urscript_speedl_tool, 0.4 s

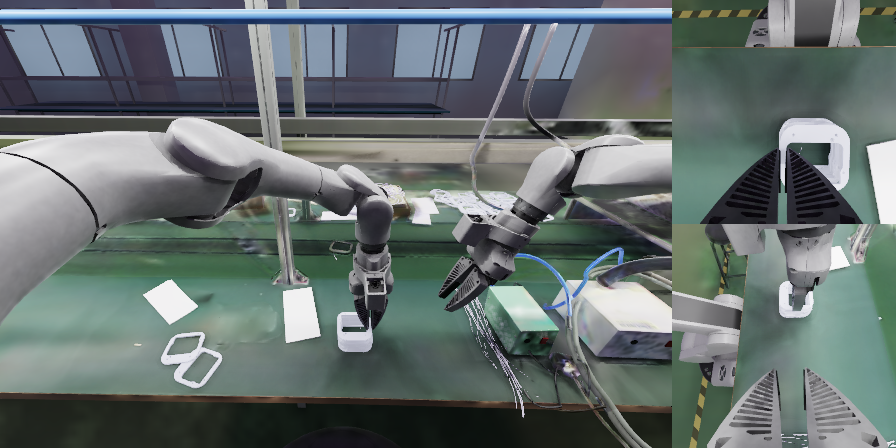R 260 467 454, -41 91 -1, -1 0 100, 33. L 89 575 475, 4 100 -1, -100 4 1, 6. Base. Camera 627, 0 50 86, 100 0 0

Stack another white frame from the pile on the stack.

speedl(in_tool([0.000, 0.000, 0.000, 0.00, 0.00, 0.00]), a=5) # right
rq_move(185) # right
speedl(in_tool([-0.001, -0.001, 0.007, 0.01, 0.02, 0.01]), a=5) # left
rq_move(255) # left
set_base([0.000, 0.000, 0.000])
